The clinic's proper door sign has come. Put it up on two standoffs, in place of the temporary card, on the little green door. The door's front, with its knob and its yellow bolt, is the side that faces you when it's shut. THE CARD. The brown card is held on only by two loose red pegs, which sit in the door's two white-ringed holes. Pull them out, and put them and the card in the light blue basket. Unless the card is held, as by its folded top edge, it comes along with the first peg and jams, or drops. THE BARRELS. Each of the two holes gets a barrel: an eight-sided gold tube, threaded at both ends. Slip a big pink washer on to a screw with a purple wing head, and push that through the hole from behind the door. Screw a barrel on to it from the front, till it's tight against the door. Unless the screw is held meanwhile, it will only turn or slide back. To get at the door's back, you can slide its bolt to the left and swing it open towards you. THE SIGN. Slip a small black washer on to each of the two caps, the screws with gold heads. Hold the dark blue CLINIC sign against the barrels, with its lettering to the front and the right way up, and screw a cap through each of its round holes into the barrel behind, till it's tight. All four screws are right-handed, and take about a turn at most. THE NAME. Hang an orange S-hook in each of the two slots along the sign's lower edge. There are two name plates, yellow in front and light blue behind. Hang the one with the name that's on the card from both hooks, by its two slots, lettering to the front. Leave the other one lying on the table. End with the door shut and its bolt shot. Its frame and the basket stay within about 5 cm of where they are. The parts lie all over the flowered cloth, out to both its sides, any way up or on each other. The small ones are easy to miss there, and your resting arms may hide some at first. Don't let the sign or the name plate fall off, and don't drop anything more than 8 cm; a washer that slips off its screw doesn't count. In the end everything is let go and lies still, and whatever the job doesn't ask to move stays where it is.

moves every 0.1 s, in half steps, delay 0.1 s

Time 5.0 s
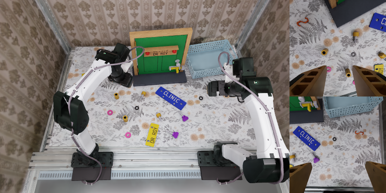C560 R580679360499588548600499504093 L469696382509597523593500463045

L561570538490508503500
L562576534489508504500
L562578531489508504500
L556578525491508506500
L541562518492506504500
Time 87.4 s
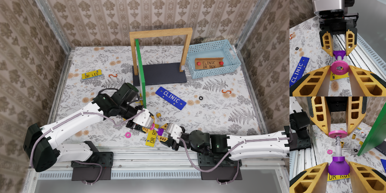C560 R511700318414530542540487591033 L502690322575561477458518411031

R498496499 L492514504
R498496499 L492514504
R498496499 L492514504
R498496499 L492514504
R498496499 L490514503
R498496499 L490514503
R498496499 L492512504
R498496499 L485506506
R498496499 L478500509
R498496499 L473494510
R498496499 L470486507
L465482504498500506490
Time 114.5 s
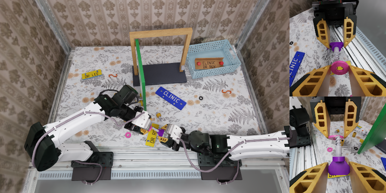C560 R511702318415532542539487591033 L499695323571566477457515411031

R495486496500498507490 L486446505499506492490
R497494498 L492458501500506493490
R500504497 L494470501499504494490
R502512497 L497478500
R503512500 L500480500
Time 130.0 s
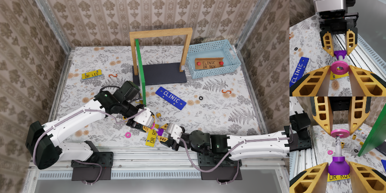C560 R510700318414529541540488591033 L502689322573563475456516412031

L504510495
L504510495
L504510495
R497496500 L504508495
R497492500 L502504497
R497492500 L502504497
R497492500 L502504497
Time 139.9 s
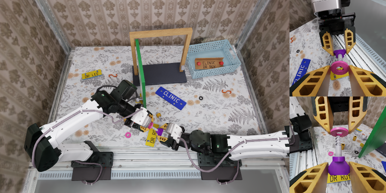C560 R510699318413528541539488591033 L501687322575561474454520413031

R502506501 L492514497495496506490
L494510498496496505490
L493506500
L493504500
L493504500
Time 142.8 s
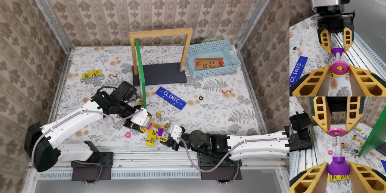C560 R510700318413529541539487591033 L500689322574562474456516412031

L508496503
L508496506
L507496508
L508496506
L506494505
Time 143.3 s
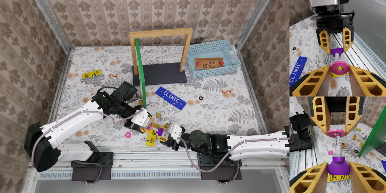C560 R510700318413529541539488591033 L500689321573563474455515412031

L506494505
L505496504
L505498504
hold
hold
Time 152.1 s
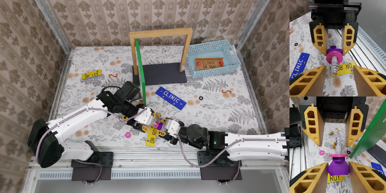C560 R510698326418531548541474588033 L501694327572567479458518411047

R486470542531492475490 L449530539520504527500
R488474546533490472490 L445542547521504533500
R489476544530490473490 L449540545516504532500
R491474548531490471490 L445540544517506535500
R492474551531488468490 L439540545518508536500
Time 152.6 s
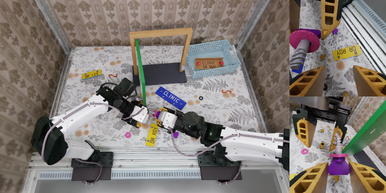C560 R509694338422533554536453581033 L493702335560579487455521413047

R493478547526490472490 L444534538516508532500
R496478552527488470490 L437536535514510535500
R500478557529486467490 L431536536513512540500
R502480551526488472490 L437530528510510537500
R503478552527486470490 L436526525508512536500
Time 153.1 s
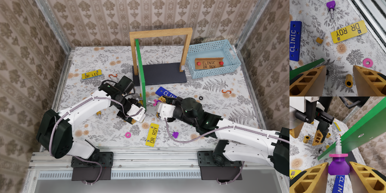C560 R510690351428536559526435571033 L484711343544590495449520417047

R505480556527486467490 L434524521507514538500
R507480555524488471490 L438520519505512536500
R509480554523486472490 L442516514503514537500
R508484546520486473490 L447508508502514534500
R508486546517486473490 L451502506502512531500
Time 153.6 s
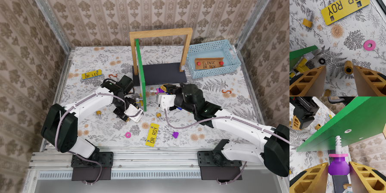C560 R514687365432537563513421560033 L476717348527596499441516421047

R505488536515486476490 L454500501500512530500
R500492520510488483490 L462498497498510523500
R490494513508488486490 L465496497498510523500
R482494511507490488490 L466496495496510525500
R481490516506492489490 L468496496496510525500
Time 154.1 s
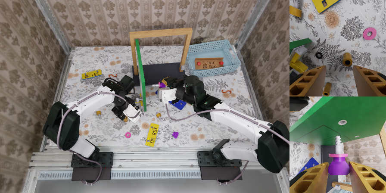C560 R515685372434539564501415553033 L472718350516599502436512424047

R484488515504494491490 L469494495495510524500
R485488514504494491490 L470494493496510522500
R486490515504496491490 L472492491494510521500
R486492515503496490490 L473492490494510521500
R490496510500498493490 L474492488493510520500
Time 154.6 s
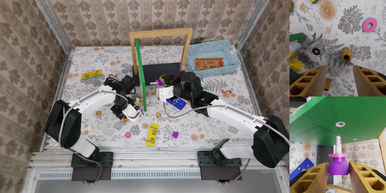C560 R513684375434539564496413549033 L470719352508600504434509426047

R494494508 L477492488492508517500
R498498503 L480490487492506514500
R498496503 L482490487492506511500
R498496503 L484490485492506511500
R496496502 L484490485492506511500
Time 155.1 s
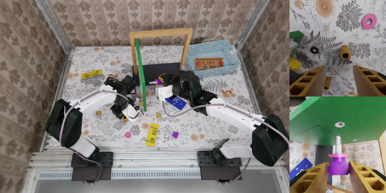C560 R512684376434539564494412548033 L469719352505600504432507427047

R498498503 L484492485493504510500
L485496484491504508500
R500504500 L489498484494502505500
L494500491
L496500495
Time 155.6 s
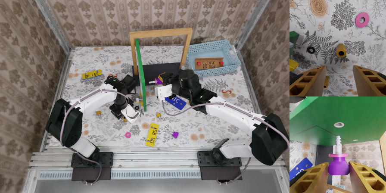C560 R512684376435541564493413549033 L467718351501600501431502428047

hold
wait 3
L500522500
L501542498
L501556498
L505548504
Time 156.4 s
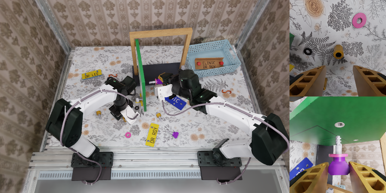C560 R512684376435541564493413549033 L466720349500600499430500428047

L510542510
L510538513505498496500
L508540509
L507538508
L508534506
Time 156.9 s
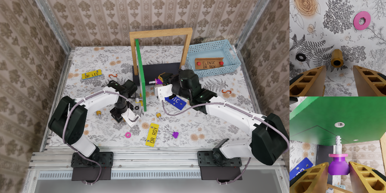C560 R512684376435541564493413549033 L466726349499600499430499428047

L508532506505498496500
L506534505
L504534505
L505528506
L505520506
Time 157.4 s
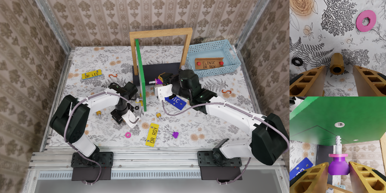C560 R512684376435541564493413549033 L466730349500600499430499429047

L505516506
L504516505
L503516502
L503516502
L502512501
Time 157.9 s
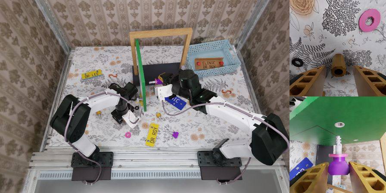C560 R512684376435541564493413549033 L466731350500600500430500429047

L502506504
L502502504
hold
hold
hold
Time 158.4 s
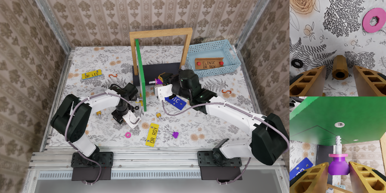C560 R512684376435541564493413549033 L467732350501600501431502428047

hold
L500500497499500502460
L500500497499500502460
L498500499499500502472
L498500499499500502478
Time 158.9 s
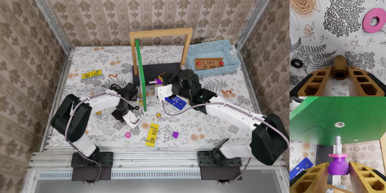C560 R512684376435541564493413549033 L467732350501600501431501428024

L498500499499500502478
L498500499499500502478
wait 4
L501464498500494497490
L502430497499490494490
L510430497500476487490
L517440498502464477490
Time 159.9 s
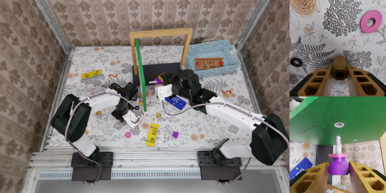C560 R512684376435541564493413549033 L467731350500600500432500427024

L519462492500456470490
L524476488497454468490
L523488490495452464490
L530490497497450460490
L536488505501448458490
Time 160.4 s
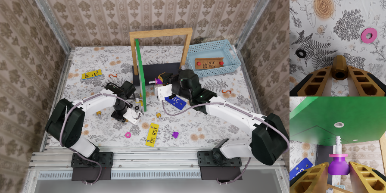C560 R512684376435541564493413549033 L468727347510599498453503412024

L542484511502450457490
L543482512502450454490
L544482515500450453490
L544478515500450453490
L545476516500452453490
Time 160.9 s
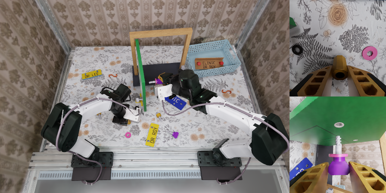C560 R512684376435541564493413549033 L470730345525597499483503401024

L544472518499452452490
L543470519497454450490
L543466519495454449490
L544464518495456449490
L544460515495458449490
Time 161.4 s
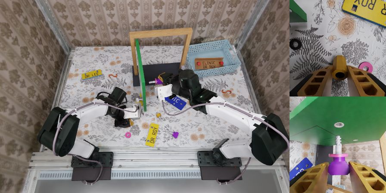C560 R512684376435541564493413549033 L473731343541591501513495401024

L542458517494460448490
L541456515494460448490
L540454517492462447490
L539452514491464446490
L539448514491464446490
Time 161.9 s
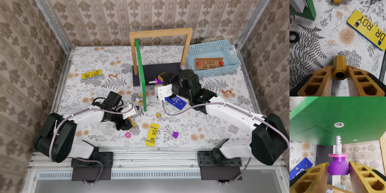C560 R512684376435541564493413549033 L476731341557582504537479410024

L534450518499476454490
L530450520506486465490
L527452527513494472490
L522456524515500476490
L519460522516502479490
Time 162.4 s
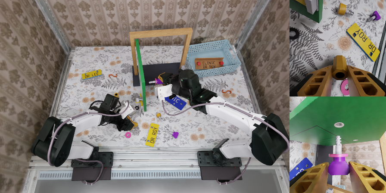C560 R512684376435541564493413549033 L478730340566575507547466418024

L517462520516502482490
L517468518515502484490
L512478511511502488490
L507490508506502495490
L502496504
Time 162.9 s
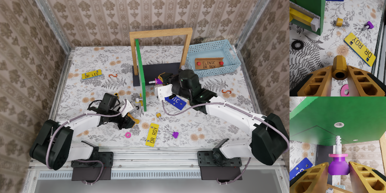C560 R512684376435541564493413549033 L480725342572569511544467416024

hold
L501496496492492491490
L503492490483482480490
L505490484474476471490
L509484482469476467490
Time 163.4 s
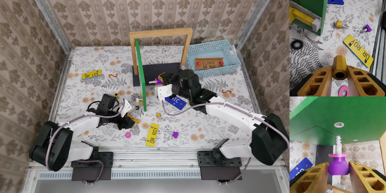C560 R512684376435541564493413549033 L480725341575565511545462420024

L513476490469476465490
L514470495467476463490
L512462504466476462490
L512458511465476464490
L511452518465478464490
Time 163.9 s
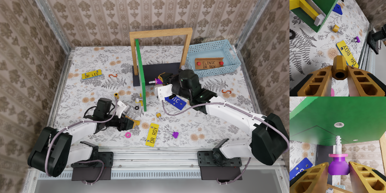C560 R512684376435541564493413549033 L481722339585551513547437438024

L510448523465478464490
L509444529462480464490
L506442532461480466490
L505440541458482466490
L503436550458484466490
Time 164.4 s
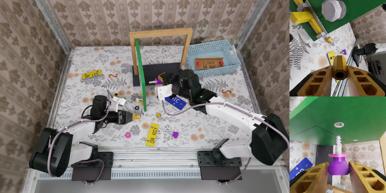C560 R512684376435541564493413549033 L482713343592535516538416461024

L501430558458486466490
L499422564461486466490
L497418565462488467490
L493422562459490467490
L487424560458494469490
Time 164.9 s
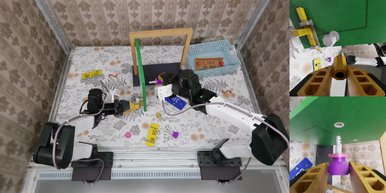C560 R512684376435541564493413549033 L481702352596520519522403490024

L484426558455496469490
L481428556454500471490
L479430554453502473490
L479434552452504477490
L477438550451504479490
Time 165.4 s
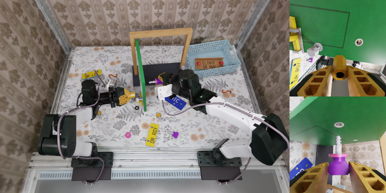C560 R512684376435541564493413549033 L477690362598507518504402519024

L496454539464504485490
L512470531476504489490
L522482524485502494490
L524484525492500497490
L525484526
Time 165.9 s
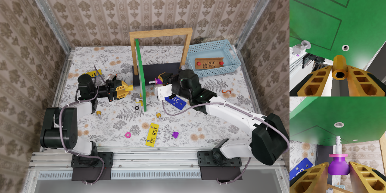C560 R512684376435541564493413549033 L476684366599502514497407538024

L523486530498496499490
L522490534498494499490
L521494536497492498490
L517494535498490499490
L511494533500490500490
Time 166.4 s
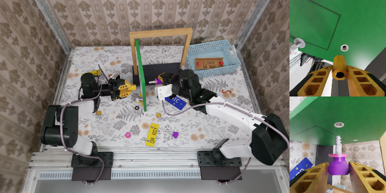C560 R512684376435541564493413549033 L479683366600501510497408540024

L507492530503490500490
L507492530503490500490
L507494530503490500490
L507496530502490501490
L505498526502490501490
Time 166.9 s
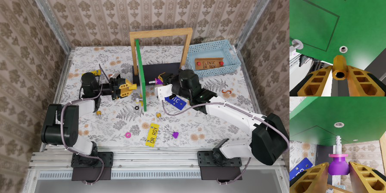C560 R512684376435541564493413549033 L480682367599501511497408540024

L501500518500492500490
L500506510
L499506504
hold
hold
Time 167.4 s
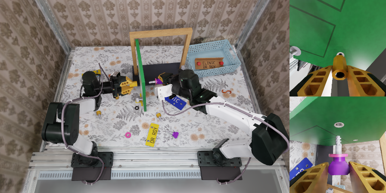C560 R512684376435541564493413549033 L480682370599501515495408540024

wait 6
R494500498 L506498499
R490500497 L510498500
R486500499 L514496501503500500490
R483498500 L515496504
R481492498 L514496508
R480486500502498504490 L513496510504498501490
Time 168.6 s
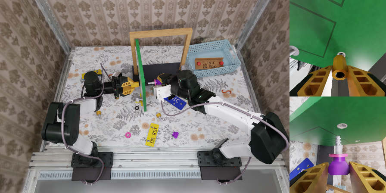C560 R511685376435542563492413549033 L482682369599501513496408539024

R484486501 L510496510
R487490500 L507496510
R488490499 L504498511
R487490498 L503500510
R488490499 L503500510
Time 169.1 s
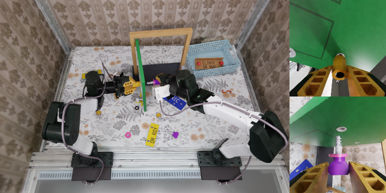C560 R509685376435542563491413549033 L484681369599501513496408538024

R487490500 L504502508
R489488502 L504502508
R487488500 L504502508
R490488500 L504502505
R490488500 L503502502
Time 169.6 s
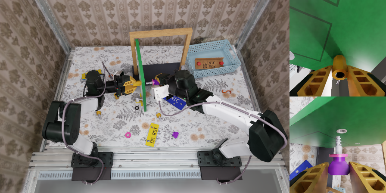C560 R508685376435542563491413549033 L485681370599501514496407537024

R493490500
R493490500
R493490500
R496494499
R497496500
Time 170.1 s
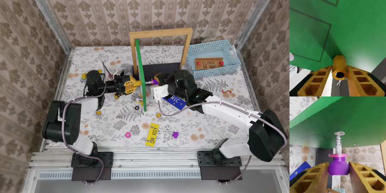C560 R507684376434541563493413549033 L485681371599501514496407537024

hold
hold
hold
hold
R498500499
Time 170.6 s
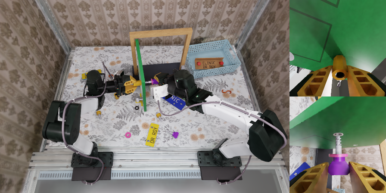C560 R507683376434540563493413549033 L485681371599501514496407537024

R496500499
R496500499
R496502499
R497502500
R497500500
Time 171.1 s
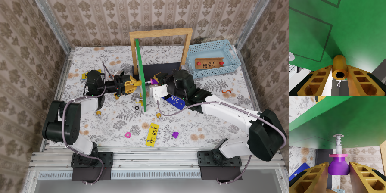C560 R506683376434541563493413549033 L485681371599501514496407538024

R496500499
R496498499
R496498499
R494498501
R493498500
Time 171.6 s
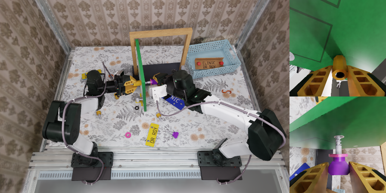C560 R506684376434541563493413549033 L485681371599501514496407538024

R494498498
R494498498
R494498498
R494498498
R495498496
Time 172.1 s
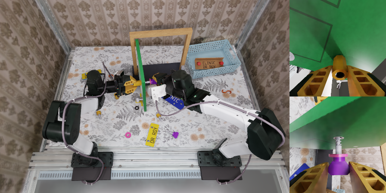C560 R505684376435541564493413549033 L485681371599501514496407538024

R497498498
R497498498
hold
R492498497 L500500500494500498490
R486500495 L500500500487500498490
R484500495 L500500500487500498490
R482498494 L500500500490500497490
